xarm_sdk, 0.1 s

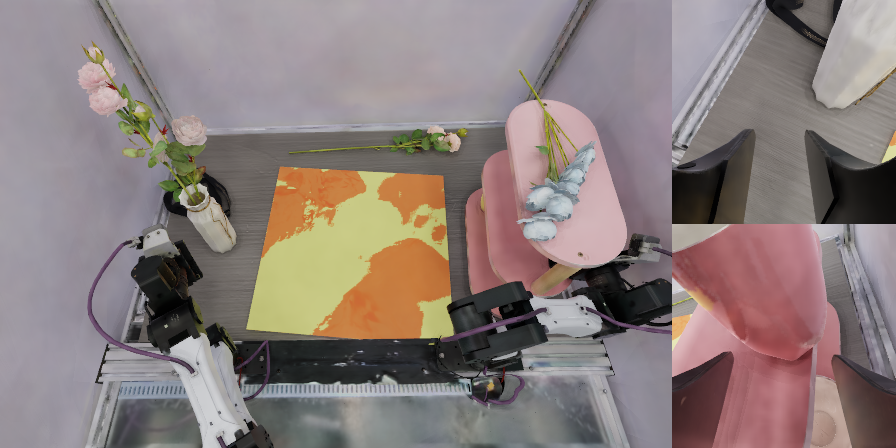R 202 -481 215, 100 4 -5, 2 -93 -36, 83. L 191 402 171, 82 38 -43, 42 -91 0, 40. Camera -156 13 955, 49 2 -87, -1 -100 -3
right.set_servo_cartesian([202.0, -480.9, 214.7, -97.3, -68.9, -80.7])
right.set_gripper_position(815)
left.set_servo_cartesian([191.0, 401.8, 170.9, -179.5, -64.4, 24.5])
left.set_gripper_position(392)

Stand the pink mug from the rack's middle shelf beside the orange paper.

right.set_servo_cartesian([203.8, -484.0, 220.8, -98.1, -70.2, -79.7])
right.set_gripper_position(825)
left.set_servo_cartesian([190.8, 401.9, 170.6, -179.5, -64.4, 24.6])
left.set_gripper_position(398)
